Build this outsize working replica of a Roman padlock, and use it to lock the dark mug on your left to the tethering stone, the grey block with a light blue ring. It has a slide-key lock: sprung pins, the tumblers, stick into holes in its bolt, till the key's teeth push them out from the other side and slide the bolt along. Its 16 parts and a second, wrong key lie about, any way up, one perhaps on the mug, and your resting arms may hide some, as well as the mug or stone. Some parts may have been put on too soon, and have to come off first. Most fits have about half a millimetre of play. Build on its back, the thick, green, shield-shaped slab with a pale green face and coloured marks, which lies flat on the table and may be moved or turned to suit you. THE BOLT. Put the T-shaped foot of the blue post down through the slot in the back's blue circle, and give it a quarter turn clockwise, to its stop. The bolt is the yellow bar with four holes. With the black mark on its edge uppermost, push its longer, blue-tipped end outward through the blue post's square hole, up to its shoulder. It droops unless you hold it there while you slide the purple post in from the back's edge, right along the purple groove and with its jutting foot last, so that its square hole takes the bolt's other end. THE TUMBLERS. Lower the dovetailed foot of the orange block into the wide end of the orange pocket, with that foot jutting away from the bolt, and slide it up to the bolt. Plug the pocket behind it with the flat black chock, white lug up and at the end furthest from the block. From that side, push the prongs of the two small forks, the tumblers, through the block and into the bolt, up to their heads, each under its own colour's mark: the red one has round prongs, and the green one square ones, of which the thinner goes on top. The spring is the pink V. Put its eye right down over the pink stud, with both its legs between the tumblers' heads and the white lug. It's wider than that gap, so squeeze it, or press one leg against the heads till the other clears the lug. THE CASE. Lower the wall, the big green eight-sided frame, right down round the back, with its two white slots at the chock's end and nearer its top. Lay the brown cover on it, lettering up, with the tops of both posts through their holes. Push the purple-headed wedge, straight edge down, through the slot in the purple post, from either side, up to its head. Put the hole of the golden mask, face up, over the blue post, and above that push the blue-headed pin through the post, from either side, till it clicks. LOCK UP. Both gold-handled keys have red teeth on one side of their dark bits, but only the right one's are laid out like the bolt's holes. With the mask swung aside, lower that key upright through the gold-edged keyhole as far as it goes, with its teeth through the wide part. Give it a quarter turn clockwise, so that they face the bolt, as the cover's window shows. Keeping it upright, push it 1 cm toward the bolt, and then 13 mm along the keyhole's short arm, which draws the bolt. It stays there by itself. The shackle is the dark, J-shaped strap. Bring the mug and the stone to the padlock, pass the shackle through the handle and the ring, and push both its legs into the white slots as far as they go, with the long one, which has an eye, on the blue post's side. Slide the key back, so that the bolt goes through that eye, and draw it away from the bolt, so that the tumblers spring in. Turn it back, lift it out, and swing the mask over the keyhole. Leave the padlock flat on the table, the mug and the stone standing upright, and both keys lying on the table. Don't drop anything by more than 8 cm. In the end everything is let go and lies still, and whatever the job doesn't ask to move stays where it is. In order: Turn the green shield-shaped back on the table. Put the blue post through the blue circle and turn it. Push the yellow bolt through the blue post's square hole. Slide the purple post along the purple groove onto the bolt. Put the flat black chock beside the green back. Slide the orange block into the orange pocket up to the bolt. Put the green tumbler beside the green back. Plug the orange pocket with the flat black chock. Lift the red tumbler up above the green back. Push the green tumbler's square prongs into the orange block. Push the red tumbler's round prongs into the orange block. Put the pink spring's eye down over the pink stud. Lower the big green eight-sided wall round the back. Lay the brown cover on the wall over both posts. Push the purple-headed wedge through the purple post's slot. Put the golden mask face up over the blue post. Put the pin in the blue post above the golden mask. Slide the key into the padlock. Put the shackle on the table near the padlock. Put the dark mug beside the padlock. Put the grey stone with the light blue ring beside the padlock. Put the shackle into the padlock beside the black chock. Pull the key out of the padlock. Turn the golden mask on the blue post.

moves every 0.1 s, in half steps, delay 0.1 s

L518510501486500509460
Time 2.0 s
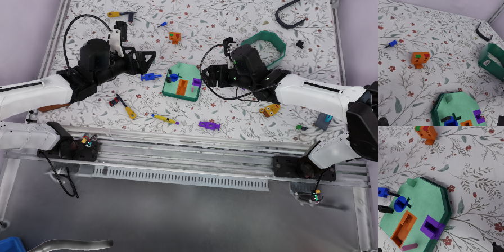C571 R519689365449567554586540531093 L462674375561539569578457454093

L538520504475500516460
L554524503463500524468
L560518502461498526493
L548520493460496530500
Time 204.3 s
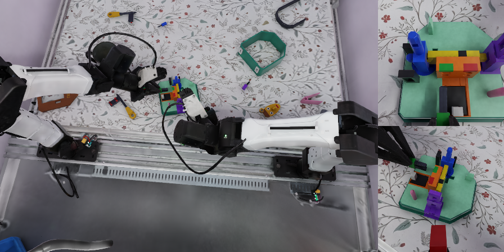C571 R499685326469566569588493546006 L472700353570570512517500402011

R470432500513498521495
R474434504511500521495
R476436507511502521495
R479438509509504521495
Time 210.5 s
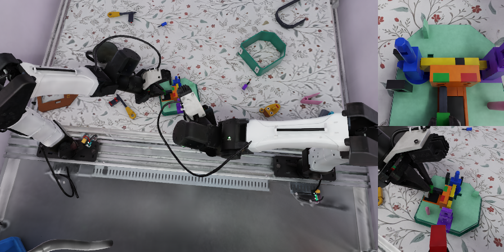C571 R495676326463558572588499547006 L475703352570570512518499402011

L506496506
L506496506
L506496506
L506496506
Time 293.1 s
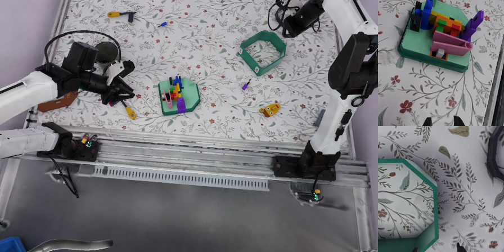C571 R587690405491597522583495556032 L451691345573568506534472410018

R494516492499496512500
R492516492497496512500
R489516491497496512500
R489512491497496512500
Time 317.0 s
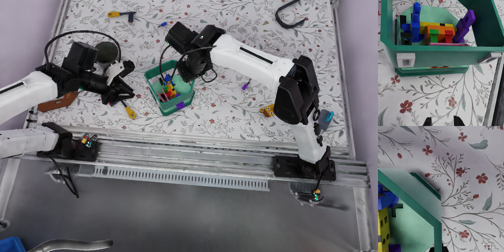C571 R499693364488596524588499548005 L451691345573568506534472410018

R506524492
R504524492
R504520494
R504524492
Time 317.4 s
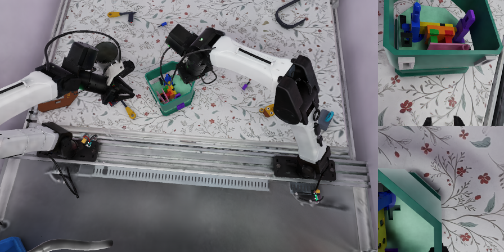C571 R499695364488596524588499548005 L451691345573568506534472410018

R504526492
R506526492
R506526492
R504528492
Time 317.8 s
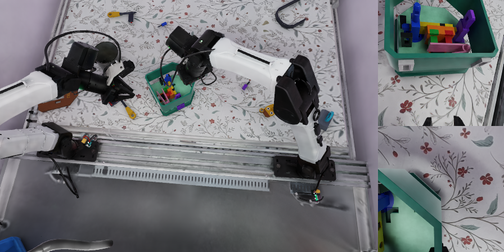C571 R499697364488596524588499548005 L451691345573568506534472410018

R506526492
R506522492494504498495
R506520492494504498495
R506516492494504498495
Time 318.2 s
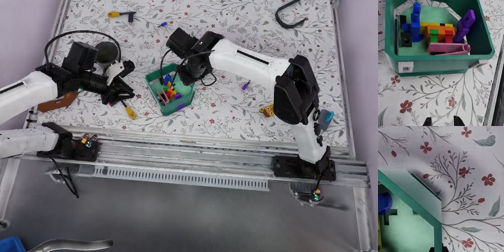C571 R499698364487596524588499548005 L451691345573568506534472410018

R506516492
R506516492
R506516494
R508516494
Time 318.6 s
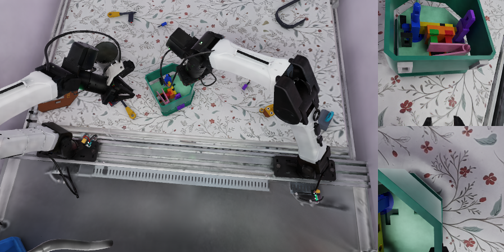C571 R499698364487596523588500547005 L451691345573568506534472410018

R508516494
R506514496
R502508500
hold
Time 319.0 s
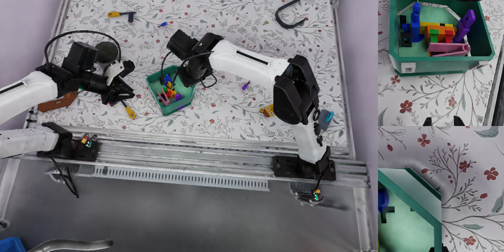C571 R499700363488597522588500547005 L451691345573568506534472410018

hold
hold
hold
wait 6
R498496502
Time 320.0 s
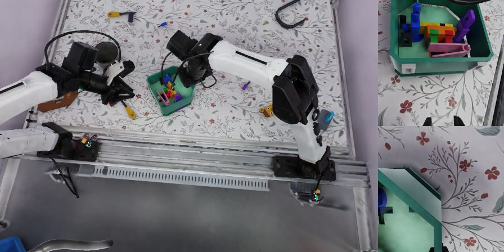C571 R500701363489597521588500547005 L451691345573568506534472410018

R498494502
R500496502
R500498500
hold
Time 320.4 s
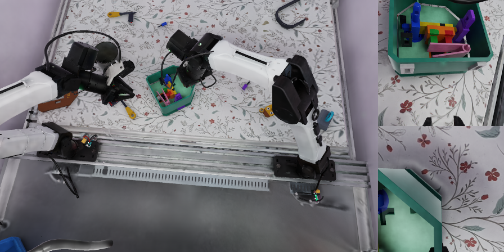C571 R499700363488597522588500547005 L451691345573568506534472410018

hold
R504504500
R504508500500498498495
R504508498
R504510498
R504510498
R504512498
R504512498
R504514498
R504514498
R504516498
R502514500
R502512500502498500495
R502512500
R502512500
R504514500
R504514498
R506512498
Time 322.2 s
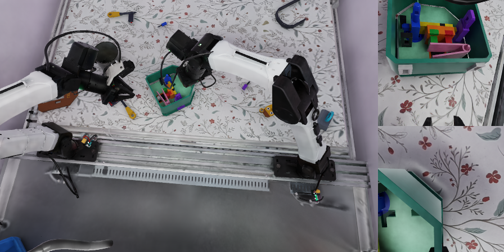C571 R499701363488597522588500547005 L451691345573568506534472410018

R502506498
hold
hold
R500496500
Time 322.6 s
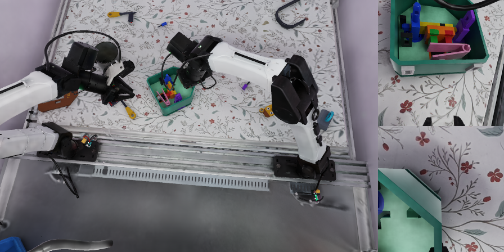C571 R499702363488597522588500547005 L451691345573568506534472410018

R500496498
R500496498
R500496498
hold
hold
R500496500
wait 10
R504502500498500498495
R506508500
R508510500498502496495
R508512500
R508514500
R506516500498502498495
R502518502
R502518502
R502516502
R504518502
R504516502
R504518502
R504518502
R502516502
R504516502
R502516502
R502516500
R502514500
R502508500
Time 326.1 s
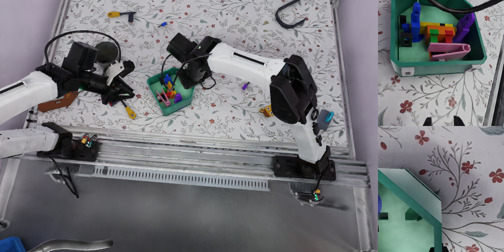C571 R499704363489597522588499547005 L451691345573568506534472410018

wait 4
R500502498
R504502494
R506502492500502500495
R511502487500506500495
R515502485500508500496
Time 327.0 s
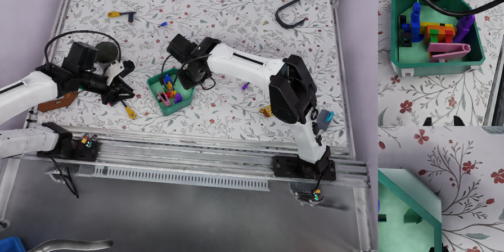C571 R499705363488597522588500547005 L451691345573568506534472410018

R519502483498512500495
R523502479498514498495
R525502476496516496495
R527502476496518496495
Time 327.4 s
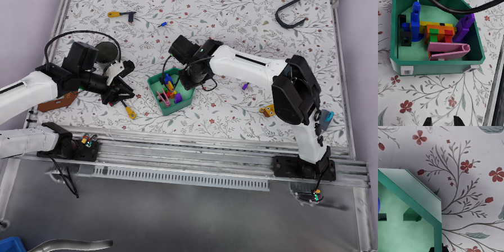C571 R500704363486596524589501545005 L451691345573568506534472410018

R527502474496518494495
R528502472496518494495
R530502470494518494495
R532504468494518492495
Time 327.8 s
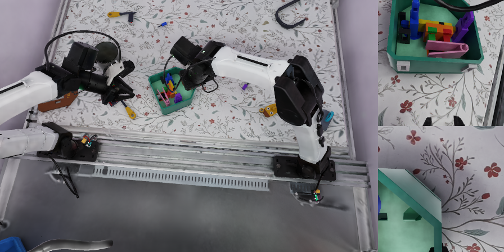C571 R501704363486596526592502540005 L451691345573568506534472410018

R532504466494518492495
R532504464493518490495
R532504464491516490496
R532504464491514490495
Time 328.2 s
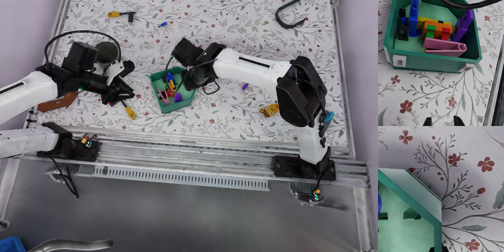C571 R502704362487595527594503535005 L451691345573568506534472410018

R530504466491512490495
R528504468491510490495
R524504473491508488496
R525504476491508488496
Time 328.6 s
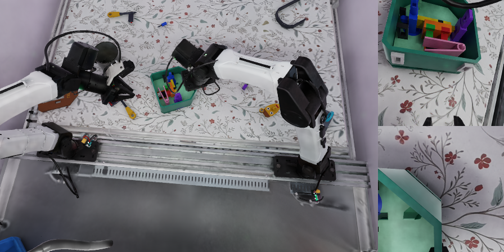C571 R502704362487595528594503533005 L451691345573568506534472410018

R525504476491508488496
R525504476491508488495
R525504476491508488496
R525504476491508488496
R525504476491506490495
R523504477491506490496
R523504479491502490496
R521504481491502490496
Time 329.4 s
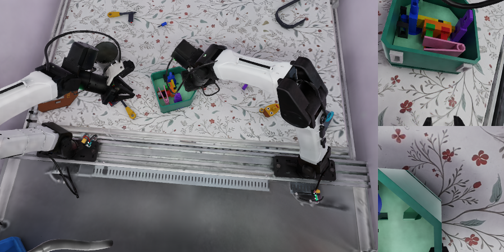C571 R502704361488595528596503529005 L451691345573568506534472410018

R521504483491498490496
R519504483491496490496
R517502485494494492495
R515502487494494492495
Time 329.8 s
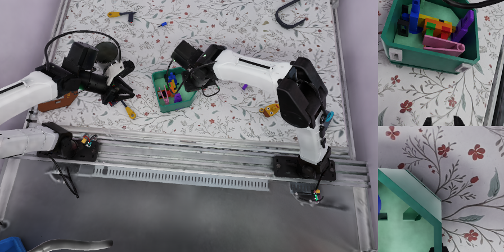C571 R503704360489596527596503526005 L451691345573568506534472410018

R515502489496492492495
R515502489496492492495
R512502493496494492495
R506502496496496492495
R502502498496496492495
R496504502498496494495
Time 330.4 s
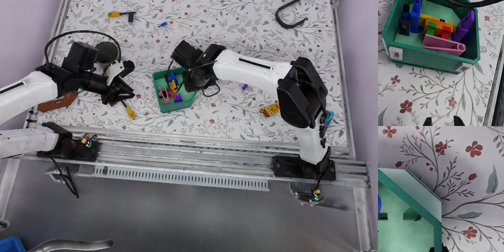C571 R504704360491596525597503524005 L451691345573568506534472410018

R492506506500494496495
R488508509
R490508509502494498495
R490508509502494498495
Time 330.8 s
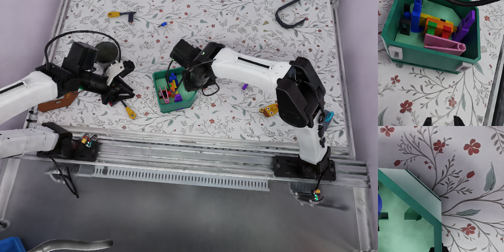C571 R504703360492597524597502524005 L451691345573568506534472410018

R490510509502494498495
R490510509
R490510509502494500495
R490508509504494500495
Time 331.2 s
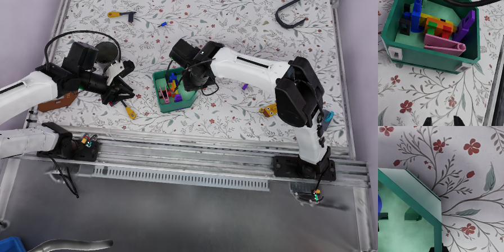C571 R504704360494597524597501524005 L451691345573568506534472410018

R490504507504496502495
R490502507
R490502507
R490502507
R490502507
R490502507
R492502506
R492502506
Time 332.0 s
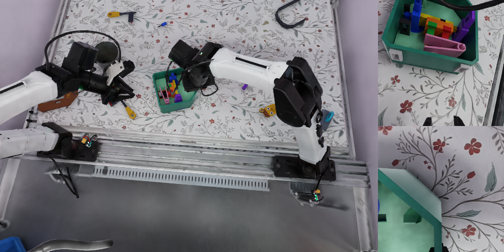C571 R503704360494597524597500525005 L451691345573568506534472410018

R492502506
R492502506
R492502506
R494502504
R496500502
R500498502500500502495
R500498502500500502524
R500498500500500500524
R498498502500502502521
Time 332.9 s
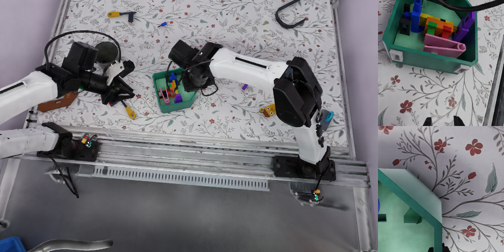C571 R504706360495597524596498527026 L451691345573568506534472410018

R498488502500506504500
R494478504502508508500
R494476504502508508500
R494476504502508508500
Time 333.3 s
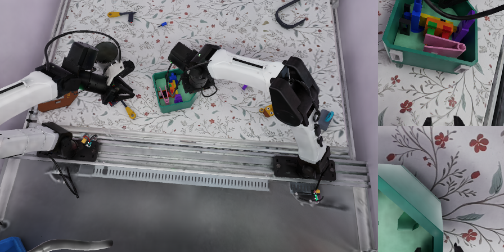C571 R504707360496597523596497529028 L451691345573568506534472410018

R494478504502508508500
R494478504504508508500
R494478506504506508500
R496478504504504506500
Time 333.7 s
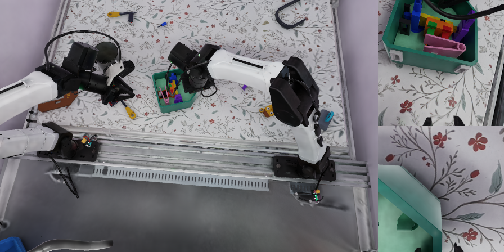C571 R504707360496597523597498526028 L451691345573568506534472410018

R496480504
R498488502
hold
hold
